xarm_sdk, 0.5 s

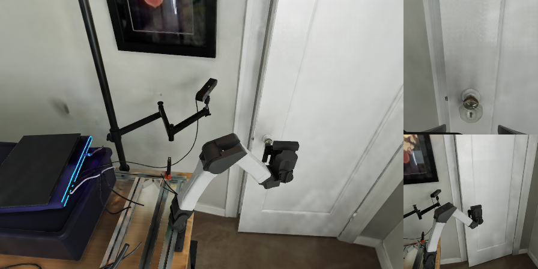R 304 -391 162, 100 3 0, 3 -100 1, 74. Camera -514 -141 892, 78 7 -62, 9 -100 0
arm.set_servo_cartesian([304.1, -391.4, 162.0, 49.8, -89.6, 131.8])
arm.set_gripper_position(850)

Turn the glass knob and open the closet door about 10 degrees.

finish()
